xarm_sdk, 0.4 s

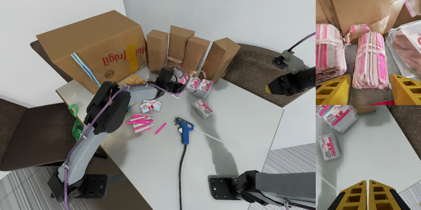R 331 -424 219, 36 14 -92, 34 -94 -1, 0. L 527 -125 20, 57 -64 -51, -70 -71 11, 55. Camera 61 -2 547, 51 1 -86, 1 -100 0
right.set_servo_cartesian([331.1, -423.8, 219.3, -179.5, -23.0, 19.6])
right.set_gripper_position(0)
left.set_servo_cartesian([527.2, -124.9, 20.5, 167.6, -58.6, -33.8])
left.set_gripper_position(501)

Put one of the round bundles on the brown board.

right.set_servo_cartesian([330.9, -423.8, 219.3, -179.4, -22.9, 19.6])
left.set_servo_cartesian([527.2, -125.0, 20.7, 167.6, -58.7, -33.8])
left.set_gripper_position(315)
